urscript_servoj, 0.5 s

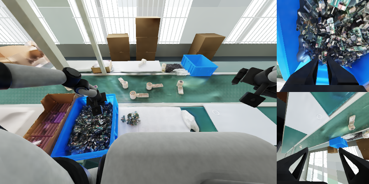R joints 59 76 113 -127 2 -47 -99, 337 -429 298, 42 -41 -81, 71 71 0, 89. L joints -84 70 -100 -99 -35 -38 -42, 361 294 106, 0 0 -100, -37 93 0, 22. Torso joints 608. Base. Camera 64 61 553, 69 0 -72, 0 -100 0
servoj([1.0335, 1.3322, 1.9728, -2.2142, 0.0323, -0.8274, -1.7362]) # right
rq_move(3) # right
servoj([-1.4716, 1.2186, -1.7440, -1.7222, -0.6137, -0.6616, -0.7316]) # left
rq_move(193) # left
set_torso([0.608])
set_base([0.000, 0.000, 0.0000])

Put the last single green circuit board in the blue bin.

servoj([-1.4549, 1.2085, -1.7440, -1.7070, -0.6261, -0.6557, -0.7189]) # left
rq_move(136) # left
set_base([0.000, 0.000, 0.0004])
